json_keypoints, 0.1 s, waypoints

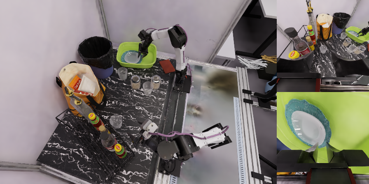R 393 -451 53, 38 -5 -92, -89 -29 -36, 29. L 213 281 344, 91 -41 -9, -41 -91 1, 69. Camera 142 451 972, 15 -49 -86, -96 -28 0
{"right": {"points": [346.6, -445.6, 163.2, 414.5, -444.2, 61.3, 370.7, -458.3, 43.8]}, "left": {"points": [104.6, 330.3, 354.9, 195.0, 240.3, 344.0, 231.7, 321.4, 343.2]}}

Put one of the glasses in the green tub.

{"right": {"points": [345.6, -449.2, 183.4, 418.5, -448.9, 84.9, 375.1, -462.8, 65.2]}, "left": {"points": [104.7, 330.4, 355.5, 194.8, 240.0, 344.2, 231.9, 321.8, 343.0]}}
